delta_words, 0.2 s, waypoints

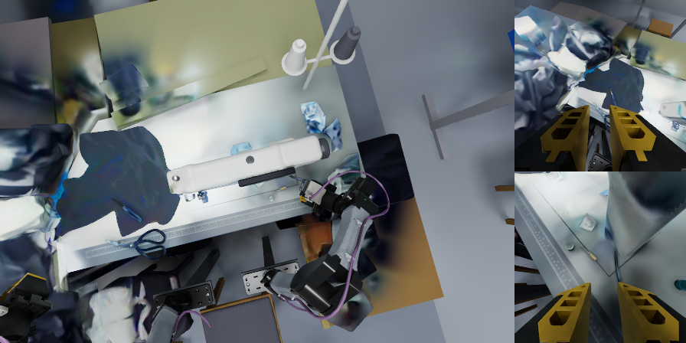R 162 886 3, -62 72 32, 42 -4 90, 30. L -484 552 -188, -45 70 55, 78 0 63, 22. Camera 952, 0 100 8, 100 0 0

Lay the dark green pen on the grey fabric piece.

R right 4 down 5 away 14 tipaway 4 tipleft 4 L right 0 tipaway 0 open 1
